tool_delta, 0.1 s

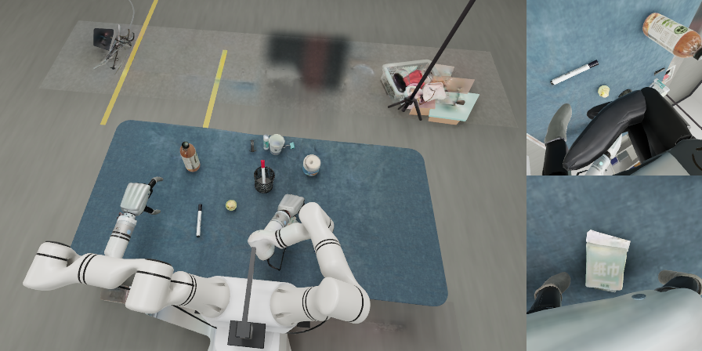R 128 1202 465, -1 100 0, 41 0 91, 95, tips 1 72 140, -4 157 143, -16 85 90, -29 92 71, -48 91 67. L -362 1035 467, 53 75 38, 8 -49 87, 103, tips 3 70 139, 11 162 138, 21 84 89, 45 91 98, 52 87 60. Camera 1259, 2 88 47, 100 -2 0

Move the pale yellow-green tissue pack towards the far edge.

R500494505500499501506t500501500i500500500 L500500500500500500501i500500500
